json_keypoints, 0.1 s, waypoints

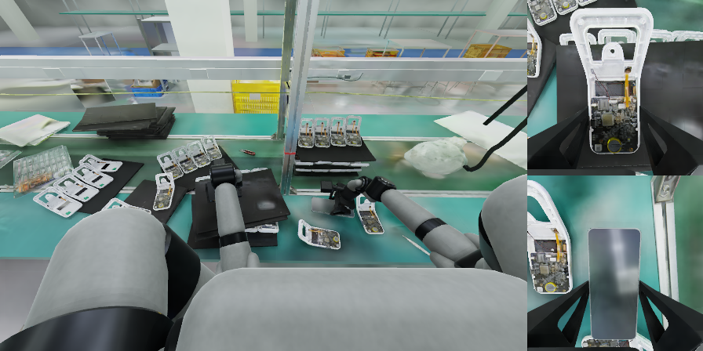R 511 -230 58, 8 33 -94, 99 -17 2, 72. L 513 206 139, 47 16 -87, 25 -97 -4, 74. Base. Camera 65 57 702, 70 0 -72, 0 -100 0
{"right": {"points": [502.1, -269.4, 170.8, 466.0, -221.8, 57.0, 556.9, -237.4, 59.1]}, "left": {"points": [457.1, 187.3, 243.5, 525.0, 160.7, 137.3, 501.2, 251.2, 140.7]}, "base": [0.0, 0.0, 0.000]}

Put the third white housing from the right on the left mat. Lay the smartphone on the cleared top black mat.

{"right": {"points": [499.9, -269.5, 170.8, 470.0, -222.8, 57.1, 549.0, -236.4, 59.0]}, "left": {"points": [457.3, 186.7, 245.5, 523.5, 166.2, 139.2, 502.7, 245.8, 142.8]}}
